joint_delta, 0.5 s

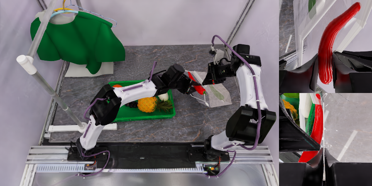R joints -14 85 82 -68 -36 -25, 302 -283 212, 38 52 -76, 40 -84 -37, 2. L joints -57 124 100 -8 8 -104, 291 -249 189, 34 -79 -51, 50 -31 81, 23. Camera -178 10 942, 50 3 -87, 1 -100 -3

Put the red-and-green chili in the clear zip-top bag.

R502500498494487501498 L501514501492510502477
